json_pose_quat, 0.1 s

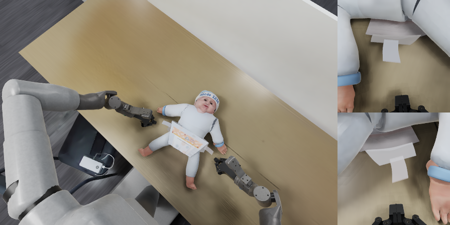R 419 -115 29, 9 76 -64, 99 -11 0, 0. L 352 246 24, 33 -69 -65, -90 -43 1, 0. Camera 246 53 937, 21 18 -96, 67 -74 0
{"right": {"position": [0.419, -0.115, 0.029], "rotation": [0.281, -0.674, -0.606, -0.316], "gripper": 0.000}, "left": {"position": [0.352, 0.246, 0.024], "rotation": [0.227, 0.769, -0.481, 0.354], "gripper": 0.000}}

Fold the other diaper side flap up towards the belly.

{"right": {"position": [0.420, -0.103, 0.027], "rotation": [0.283, -0.674, -0.605, -0.316]}, "left": {"position": [0.359, 0.236, 0.025], "rotation": [0.227, 0.768, -0.481, 0.357]}}
